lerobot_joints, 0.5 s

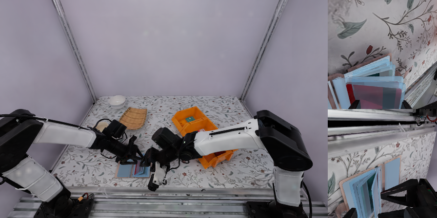R joints 69 114 74 -8 -15 -104, 142 94 85, 0 70 -72, 2 72 70, 52. L joints -35 90 36 -10 34 -44, 197 144 44, -2 -67 -74, 1 -74 67, 43. Camera -169 8 666, 77 2 -64, 2 -100 -1
{"right_j1.pos": 69.1, "right_j2.pos": 113.9, "right_j3.pos": 73.6, "right_j4.pos": -7.6, "right_j5.pos": -14.8, "right_j6.pos": -103.5, "right_grip.pos": 58, "left_j1.pos": -34.9, "left_j2.pos": 89.7, "left_j3.pos": 36.1, "left_j4.pos": -9.5, "left_j5.pos": 34.3, "left_j6.pos": -44.4, "left_grip.pos": 48}

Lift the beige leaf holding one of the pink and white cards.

{"right_j1.pos": 69.5, "right_j2.pos": 117.9, "right_j3.pos": 76.9, "right_j4.pos": -6.0, "right_j5.pos": -13.8, "right_j6.pos": -103.4, "right_grip.pos": 57, "left_j1.pos": -35.1, "left_j2.pos": 88.2, "left_j3.pos": 36.7, "left_j4.pos": -9.2, "left_j5.pos": 37.0, "left_j6.pos": -45.3, "left_grip.pos": 46}
